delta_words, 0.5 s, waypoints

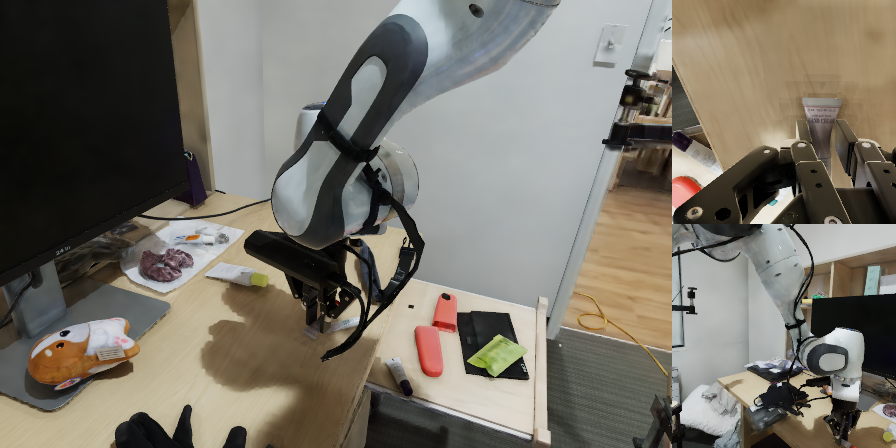R -4 483 587, -1 100 0, -81 -1 59, 23. Camera 519, 2 46 89, 100 -5 0

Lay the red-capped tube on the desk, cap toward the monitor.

R left 68 up 40 near 27 ccw 44 tipright 1 close 23
